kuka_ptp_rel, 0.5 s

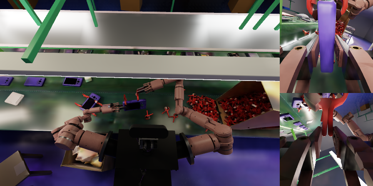R joints -41 110 128 -61 44 112 109, 400 52 321, -26 92 -28, -94 -16 31, 18. L joints -75 -60 121 -94 31 -48 -64, 329 176 165, 17 -99 0, -93 -16 32, 22. Camera -129 31 1253, 48 1 -88, 3 -100 0

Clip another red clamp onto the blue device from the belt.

R: PTP_REL {A1 -0.45, A2 -0.07, A3 -3.24, A4 -2.69, A5 -2.02, A6 0.02, A7 -1.25}
R: GRIP(0.0)
L: GRIP(0.0)
